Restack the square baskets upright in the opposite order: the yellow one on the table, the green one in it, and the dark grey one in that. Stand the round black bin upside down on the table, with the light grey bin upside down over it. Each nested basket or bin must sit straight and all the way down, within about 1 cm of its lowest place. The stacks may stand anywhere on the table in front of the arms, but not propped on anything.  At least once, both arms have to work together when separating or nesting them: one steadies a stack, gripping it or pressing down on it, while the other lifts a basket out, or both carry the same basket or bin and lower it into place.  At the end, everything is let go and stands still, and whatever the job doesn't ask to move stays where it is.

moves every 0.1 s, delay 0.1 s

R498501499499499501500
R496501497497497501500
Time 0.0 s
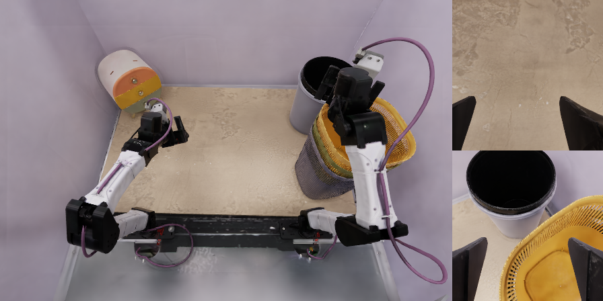C561 R590630372546530584588499452088 L452698374520563575595468502089

R489503494494493503500
R484502491491490504500
R479500489489487506489
R478500487489486506489
R478503487489486506491
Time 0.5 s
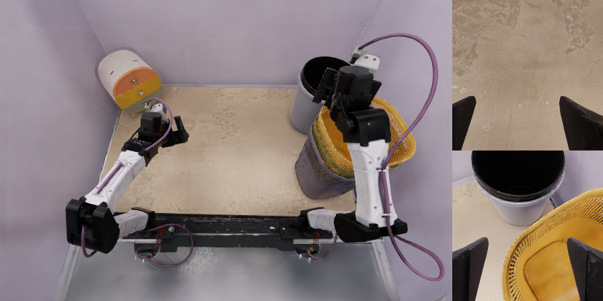C561 R586632370536540584592498462079 L452698374520563575595468502089

R483504489491490505500
R485503491493491504487
R486501492494492504487
R487499492495492504491
R487497493496493504500
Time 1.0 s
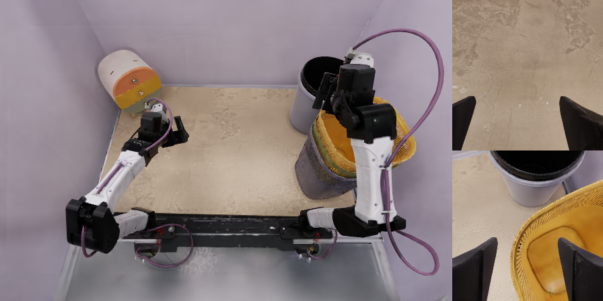C561 R581634367525551582596498472066 L452698374520563575595468502089

R489497494497494503500
R490497494497494503488
R489497495497494503488
R491495496499495502491
R494495497500497502500
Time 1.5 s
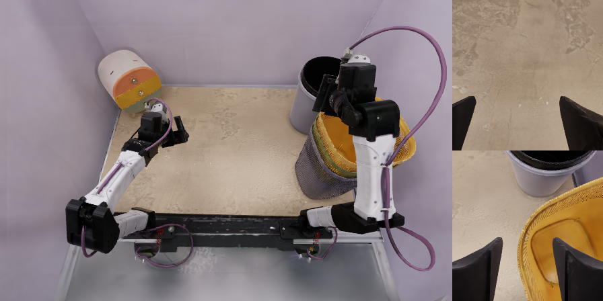C561 R578635365519557580598499478054 L452698374520563575595468502089

R496495498
R497493499
R497492500
R498492500
R498493500
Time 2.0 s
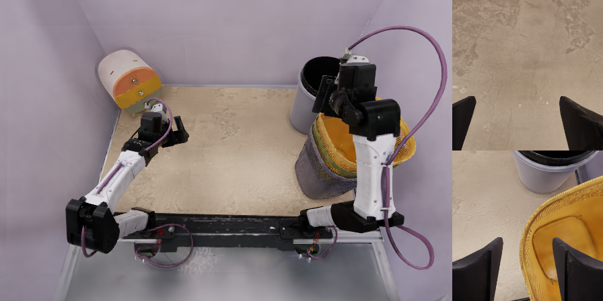C561 R578635365517557580598500479054 L452698374520563575595468502089

R498496500
R498497500
R499498501
hold
hold
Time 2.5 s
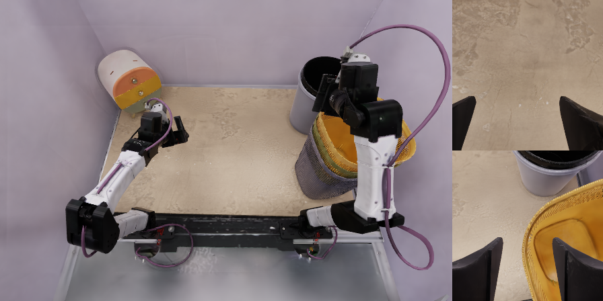C561 R577633365516556581598500480054 L452698374520563575595468502089

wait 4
R500507500498500500500
R499515500495500501500
R499528499491500501494
R499541499488500502494
R499543498488500502487
R500537498492500503491
R501521498498500502485
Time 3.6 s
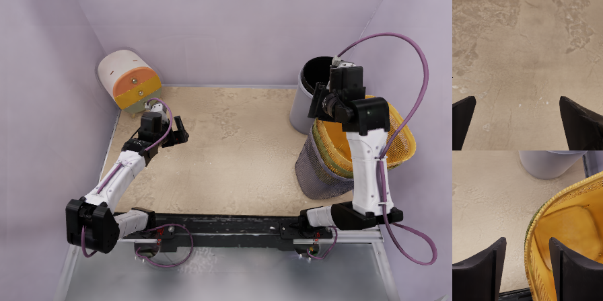C561 R576647365515568571598498481041 L452698374520563575595468502089

R501513499502500502491
R501504500504500501462
R501501501503501501468
R502499501503501501479
R501499502502501501493
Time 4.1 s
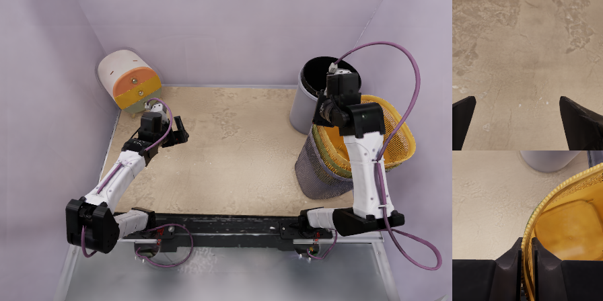C561 R576650364515569571598499481008 L452698374520563575595468502089

R501500502502500501493
R501500502502500501493
R500497502
R500495502
R494491502502499501493
R489487502
R476484500502494501493
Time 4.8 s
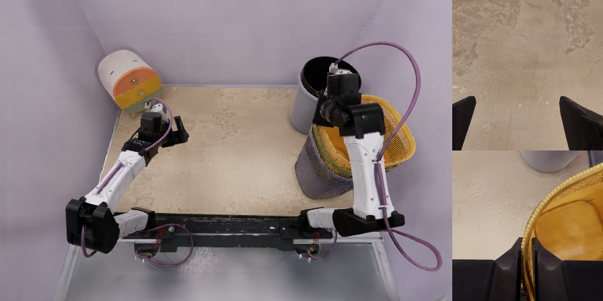C561 R576650364515569571598499481008 L452698374520563575595468502089

R463482499502490501493
R453481497504485501493
R450482497505483501493
R460482498506486501493
R460482500507485501493
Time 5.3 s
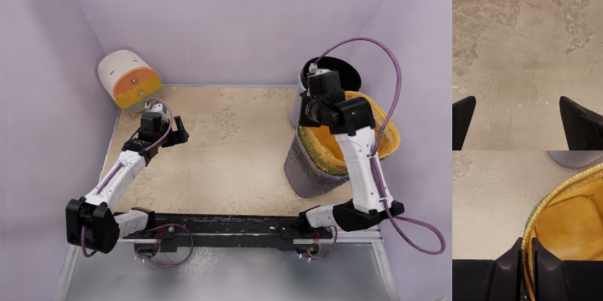C561 R560650362502572570600499498008 L452698374520563575595468502089

R458482502507484501493
R459482503507484502493
R454481505507482503493
R452482506507480503493
R455482506508480503493
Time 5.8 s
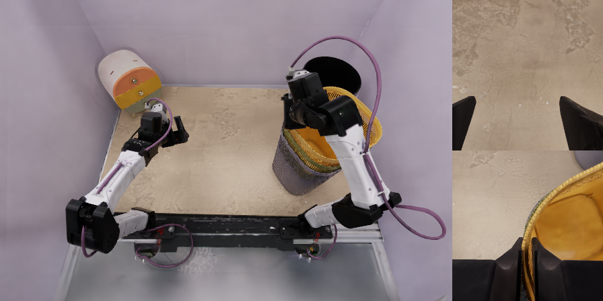C561 R548650361491573568599499514008 L452698374520563575595468502089

R450481504508477503493
R446481502508475504493
R450481503508477504493
R447481500508475505493
R445481497507474505493
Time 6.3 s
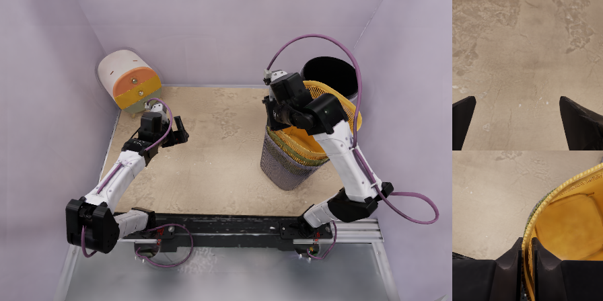C561 R534650360477573565594499535008 L452698374520563575595468502089

R451481497507477505493
R447481493507474506493
R445481489507472506493
R453481490506476506493
R448481487506473507493
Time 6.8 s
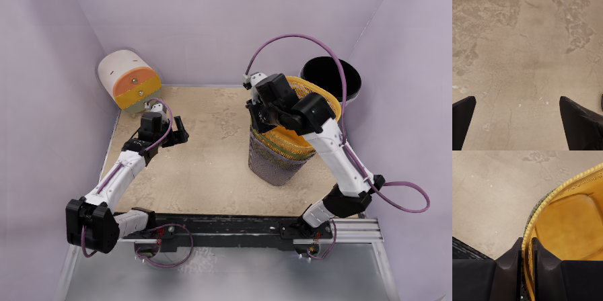C561 R521650356463573557583499555008 L452698374520563575595468502089

R446481485505470507493
R443482480505467508493
R438482475505464508493
R439482472505463508493
R443482472504465509493
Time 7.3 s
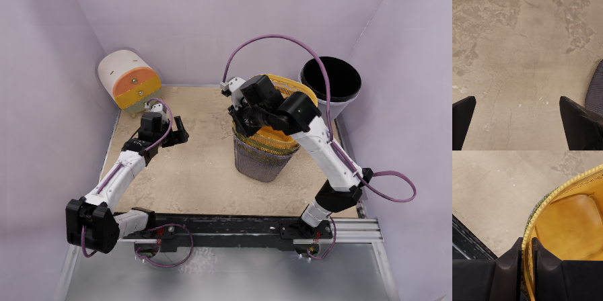C561 R507650351449573545566499575008 L452698374520563575595468502089

R449483475503469509493
R457484477503473509493
R462485478502476509493
R464486479502478509493
R466487480502480509493
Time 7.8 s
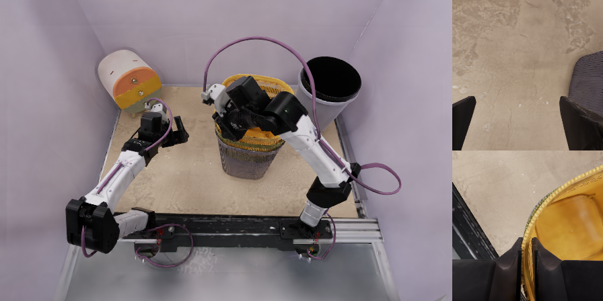C561 R498650347441573534549499587008 L452698374520563575595468502089

R467487480501481509493
R470487482501483508493
R470489483501484508493
R471491483501484508493
R472493482501484508493
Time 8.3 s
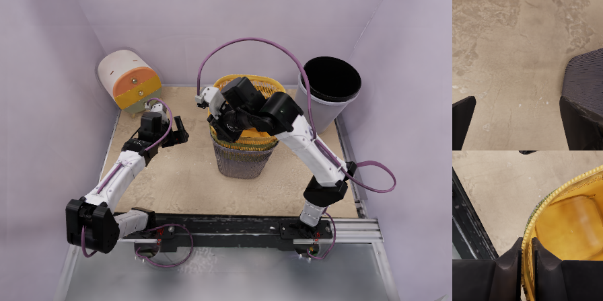C561 R495650346438572530543499590008 L452698374520563575595468502089

R473494483500485508493
R474494484500486508537
R475494485500486508537
R478494485500487507533
R487498489500491503500
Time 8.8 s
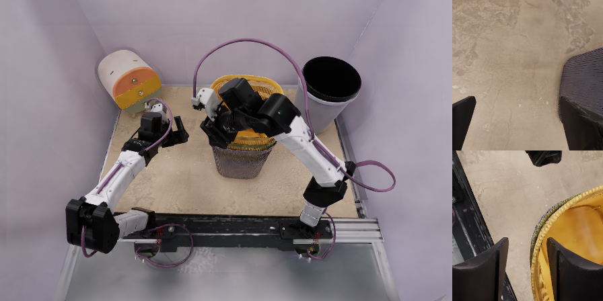C561 R490649344432568525536501593044 L452698374520563575595468502089

R492500491500493501500
R492499492500494502500
R493500492500495502500
R493500492499496502500
R496500493499497501500
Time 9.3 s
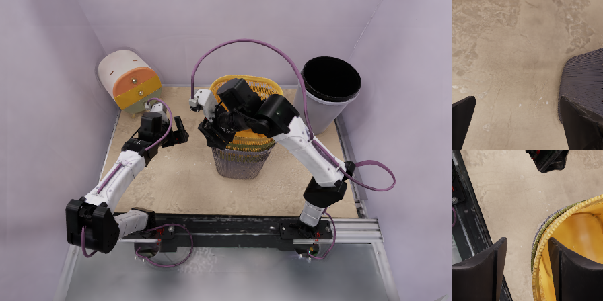C561 R488649343430567524532500595045 L452698374520563575595468502089

R500499494
R502499495
R502500496
R502500497
R503500497
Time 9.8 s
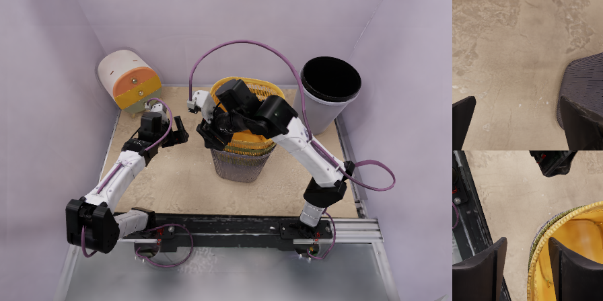C561 R487649342429567522530501595045 L452698374520563575595468502089

R503500498
R503500498
R503500498
R502500498
R502500499
R502500499
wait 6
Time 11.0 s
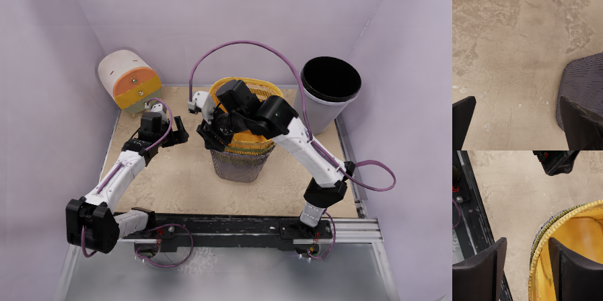C561 R487649341429567521530502595045 L452698374520563575595468502089

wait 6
R502493503501501502500 L502499498501502500500
R503486504503502504500 L504498496503504499500
R506471507505505509500 L507497492506507499500
R507458512508507515500 L511495488509511498500
R508454514509508516500 L512492489510511498500
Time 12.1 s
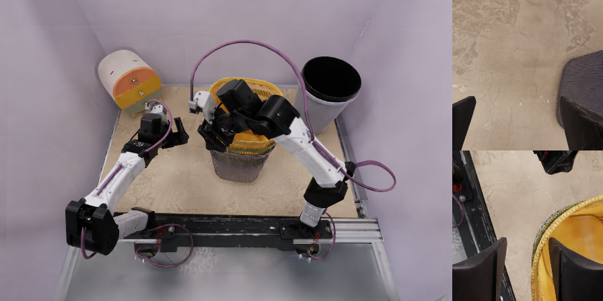C561 R488647340428566521531503595045 L452699372522562575595467499089

R516449520510509519500 L515488490512513498488
R523450526510511520500 L517488490513514498488
R525458532508512519500 L517490489512514498491
R530468532506512518494 L518490489512515497491
R532475530505511517494 L518489490512515497492
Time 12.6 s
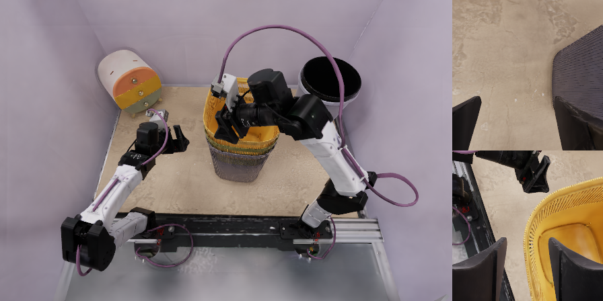C561 R498631342418548531538505593044 L455697367533553578593466484075

R535480530504511516500 L519489490512515497494
R526482527504509513500 L516491492510512498500
R527481522506507514493 L516490492511512498492
R529484519507507514493 L516490491511513498492
R537489518506508514495 L517491488512514498494
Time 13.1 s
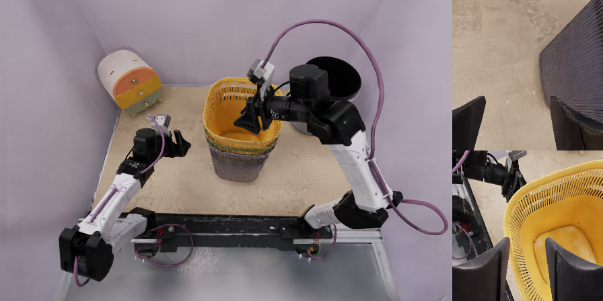C561 R511626346414535537544513589034 L459695364543544578589466470062

R531486517507508512500 L515491490510513498500
R531485511509506513492 L516490490510513498492
R531490507510506512492 L516490490511513498492
R539498507510507512494 L517491487511514498494
R531495509510507510500 L515492489510512498500
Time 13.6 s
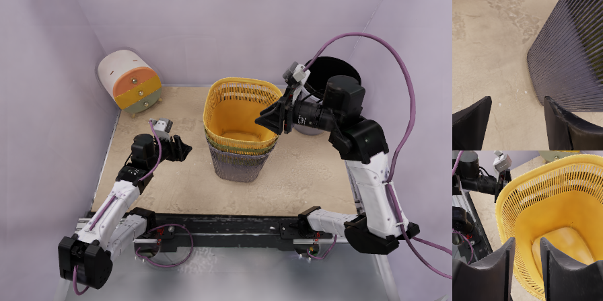C561 R527624345414521546550517585026 L462694360553536577584468457054

R528497502512506509492 L516491489510513498492
R527503499513505508492 L516491489511513498492
R533513497512506507493 L517492486511515498494
R528508502511507506500 L515492488510512498500
R522510498512504504491 L515490488511513498492
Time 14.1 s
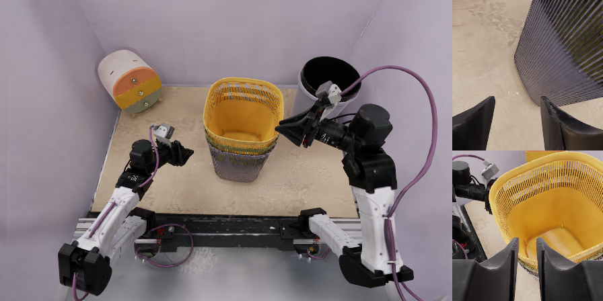C561 R540627338417506555555513582018 L466692357563528573578471444047

R518517495512503502492 L516491487511513498492
R522531497511505501494 L517492485512515498494
R519524502508506500500 L514493488510512498500
R512525502508502500491 L514492488510513498491
R508529504507500499492 L515491487510513498491
